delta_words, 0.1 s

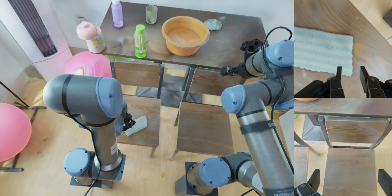R 399 620 505, 3 89 46, 100 2 -9, 87. L -127 1104 460, 0 100 0, -78 0 -63, 30. Camera 1180, 2 85 52, 100 -3 0

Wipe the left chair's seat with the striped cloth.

L left 1 down 13 near 1 tipaway 0
